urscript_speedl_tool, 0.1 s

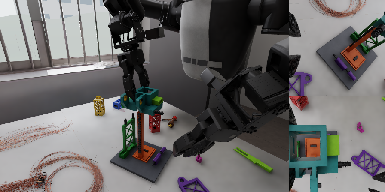R -12 231 562, 22 97 -13, -50 0 -87, 64. L 102 317 365, -48 83 29, 86 36 37, 30. Camera 479, 0 38 93, 100 -1 0

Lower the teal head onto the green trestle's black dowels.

speedl(in_tool([-0.011, 0.002, 0.033, 0.00, 0.00, 0.00]), a=5) # right
rq_move(117) # right
speedl(in_tool([0.000, 0.000, 0.000, 0.00, 0.00, 0.00]), a=5) # left
rq_move(171) # left
